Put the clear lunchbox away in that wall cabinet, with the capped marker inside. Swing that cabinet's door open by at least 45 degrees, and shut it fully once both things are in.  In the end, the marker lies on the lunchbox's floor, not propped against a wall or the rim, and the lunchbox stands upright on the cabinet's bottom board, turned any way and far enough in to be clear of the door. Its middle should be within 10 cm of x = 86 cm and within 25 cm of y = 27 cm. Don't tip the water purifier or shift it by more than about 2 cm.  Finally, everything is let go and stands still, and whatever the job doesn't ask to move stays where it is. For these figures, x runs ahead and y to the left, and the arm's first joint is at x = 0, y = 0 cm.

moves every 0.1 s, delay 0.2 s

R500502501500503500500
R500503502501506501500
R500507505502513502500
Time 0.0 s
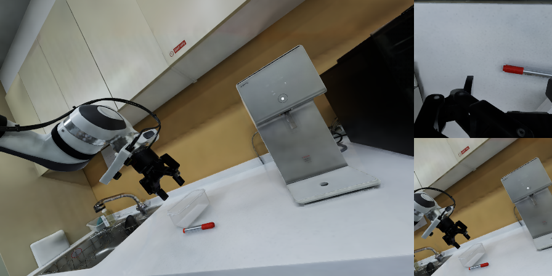C498 R461524354531595499413529541088e420421243

R500510508503519503500
R500514512505528505500
R500517517506534506500
R500519520506537507495
R500520522506539507495
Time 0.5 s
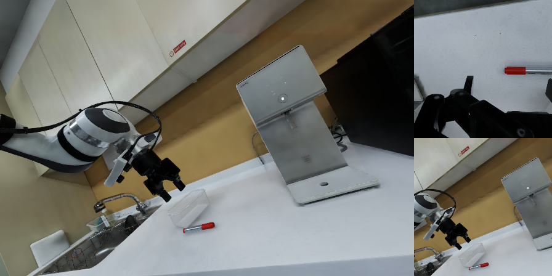C498 R461527354528596497422525558088e421422246

R499521523506540507495
R499520523507540507500
R499520523507540507500
R499520523507540507500
R499520523507541507500
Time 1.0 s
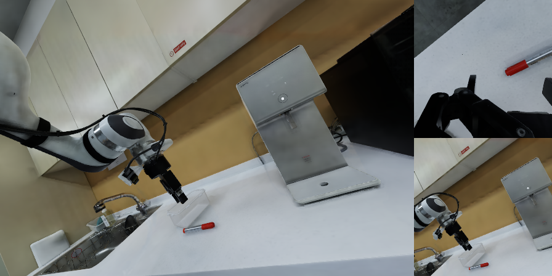C498 R461536360518598493461514591082e427423257

R499520524508541507500
R499520523508541507494
R499520523508540507494
R499517520507536507495
R500515519506533507500
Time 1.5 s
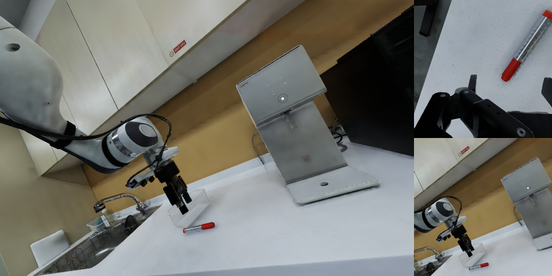C498 R461543365508599495504505600078e431424263

R501510516504525505500
R502507513504519504500
R501503511503512503500
R501500508502508502500
R501499507501505502500
